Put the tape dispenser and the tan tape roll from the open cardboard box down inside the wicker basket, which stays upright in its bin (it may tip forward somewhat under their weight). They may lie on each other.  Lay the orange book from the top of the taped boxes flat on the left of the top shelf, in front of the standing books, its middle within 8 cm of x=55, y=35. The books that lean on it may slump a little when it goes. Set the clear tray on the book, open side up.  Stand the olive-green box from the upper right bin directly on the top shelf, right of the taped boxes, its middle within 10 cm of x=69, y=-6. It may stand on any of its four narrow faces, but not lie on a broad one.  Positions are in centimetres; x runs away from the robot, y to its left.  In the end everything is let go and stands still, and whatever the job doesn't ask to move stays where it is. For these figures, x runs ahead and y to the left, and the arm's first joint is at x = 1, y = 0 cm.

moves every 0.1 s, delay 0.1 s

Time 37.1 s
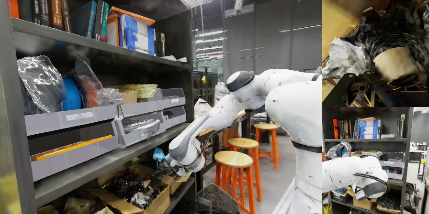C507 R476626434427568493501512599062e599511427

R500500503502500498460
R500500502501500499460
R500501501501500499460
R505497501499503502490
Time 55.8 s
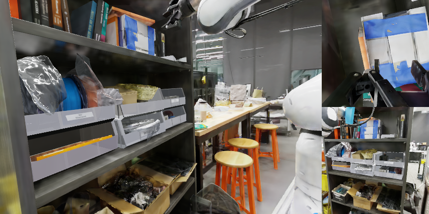C507 R506429428438507578488598482052e617450301

R463460540516505494500
R473470530510502497500
R482478520506500500500
R489484511
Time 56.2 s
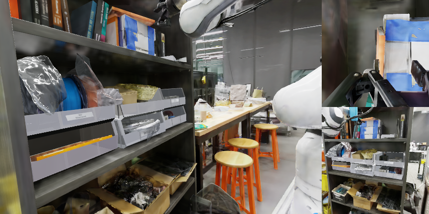C507 R498422437444500583495600497052e600446303

R492488506
R493490504
R493491504
R494492505
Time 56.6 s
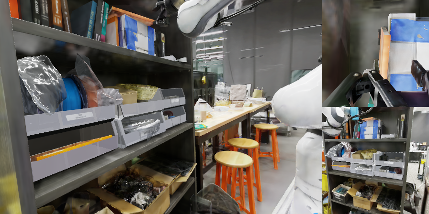C507 R496420438443498582496600499052e598445304

R496495505
R498497504
hold
hold
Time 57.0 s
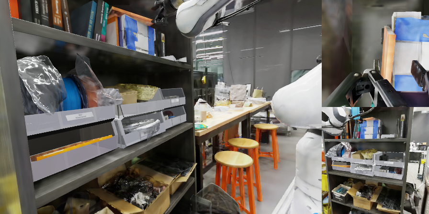C507 R495418439442497582494600499052e597444307

R501500498
R501500498
R502501498
R502501498
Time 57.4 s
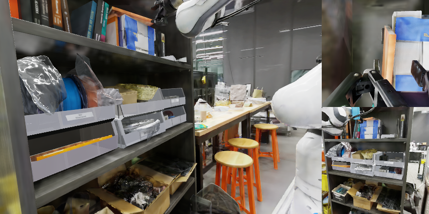C507 R495418439442497582493600499052e597444307

R502501498
R502501498
R502501498
R502501498
R502502499
R501502499
R501503500
R501503500
R497503506
R493502512
